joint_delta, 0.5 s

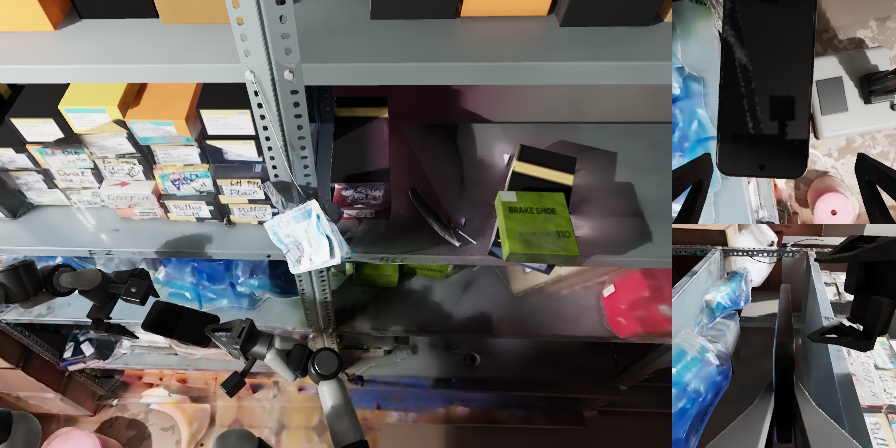R joints 16 56 9 -138 -32 -53 -13, 387 -54 -103, 23 97 -2, -1 2 100, 10. L joints 5 136 49 -142 85 14 -55, 398 79 -62, -7 -45 -89, -98 17 -1, 89. Torso joints 640. Base. Camera 22 -372 816, 57 7 -82, 7 -100 -4

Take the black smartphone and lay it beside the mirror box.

R632533709488598467505490 L453435479490473537449501 B500500501
